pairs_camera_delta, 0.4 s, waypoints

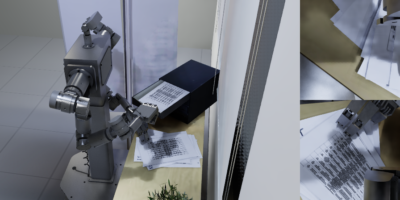R -33 123 1846, -11 67 74, -83 35 -43, 121, tips -60 -30 152, -101 -168 147, -77 -187 143, -6 -90 64. L -87 220 2048, -11 84 53, 83 37 -41, 95, tips -60 62 142, -80 167 130, -61 197 128, -11 105 32. Camera 1374, 0 -83 -56

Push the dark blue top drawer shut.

R: position x=+5 y=-3 z=+5 rotation rx=-0.2 ry=+0.1 rz=-0.9 grip=+3 thumb thumb_x=+0 thumb_y=-1 thumb_z=+0 index index_x=+0 index_y=+0 index_z=+0 middle middle_x=+0 middle_y=+1 middle_z=+0 | L: position x=+0 y=+0 z=+0 rotation rx=-0.1 ry=+0.5 rz=+0.7 grip=+1 thumb thumb_x=+0 thumb_y=+0 thumb_z=+0 middle middle_x=+1 middle_y=-1 middle_z=+0 ring ring_x=+0 ring_y=+0 ring_z=+0
